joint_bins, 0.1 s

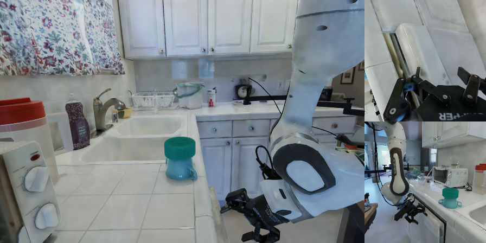R joints 43 45 -12 -135 -142 139 100, 446 140 -119, 71 -14 -69, -68 15 -72, 88. Camera 425 588 305, 33 -91 -25, -94 -33 -4

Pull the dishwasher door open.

126 127 130 126 127 129 129 255
